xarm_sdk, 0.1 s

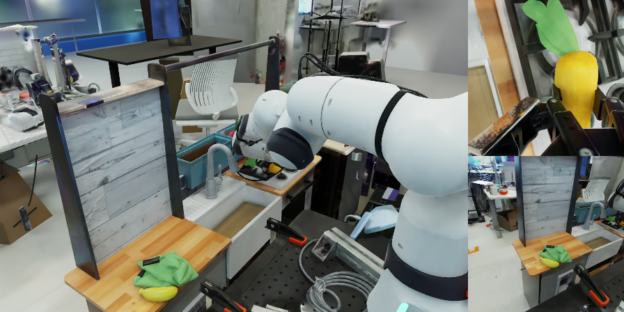R 638 -551 65, 34 -42 -84, -20 -91 37, 31. Camera -29 538 724, 55 -71 -44, -79 -61 0
arm.set_servo_cartesian([638.5, -550.9, 65.4, 156.5, -23.0, -2.8])
arm.set_gripper_position(311)

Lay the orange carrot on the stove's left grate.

arm.set_servo_cartesian([647.7, -550.2, 55.5, 157.0, -25.2, -3.5])
arm.set_gripper_position(0)
